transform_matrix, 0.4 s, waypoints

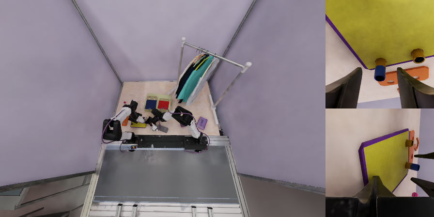R 171 191 19, -40 80 -44, 11 52 85, 0. L 210 318 47, -1 2 -100, -92 38 2, 51. Camera -164 -15 962, 47 3 -88, 1 -100 -3
right matrix: -0.908 0.112 -0.403 0.171 -0.293 0.517 0.804 0.191 0.299 0.849 -0.437 0.019; gripper: 0.000
left matrix: -0.382 -0.924 -0.014 0.210 -0.924 0.381 0.021 0.318 -0.014 0.021 -1.000 0.047; gripper: 0.051

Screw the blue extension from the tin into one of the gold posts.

right matrix: -0.905 0.132 -0.404 0.170 -0.275 0.544 0.793 0.187 0.324 0.829 -0.456 0.013
left matrix: -0.142 -0.990 0.004 0.212 -0.989 0.142 0.046 0.324 -0.046 0.003 -0.999 0.048
